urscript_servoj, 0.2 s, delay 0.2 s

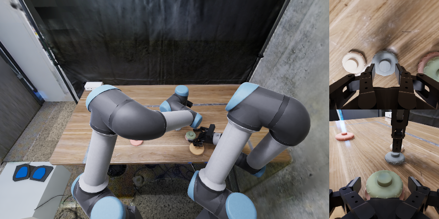R joints -217 -61 145 -159 -25 -107, 467 -153 33, 46 79 -41, 87 -50 0, 85. L joints -222 -59 97 -128 -90 -2, 554 -70 60, 1 1 -100, -64 -77 -1, 37. Camera -121 44 930, 68 -2 -74, -3 -100 0
servoj([-3.7827, -1.0590, 2.5344, -2.7810, -0.4337, -1.8635]) # right
rq_move(1) # right
servoj([-3.8753, -1.0383, 1.6967, -2.2270, -1.5642, -0.0412]) # left
rq_move(144) # left

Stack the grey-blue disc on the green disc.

servoj([-3.8741, -1.0078, 1.7113, -2.2725, -1.5648, -0.0389]) # left
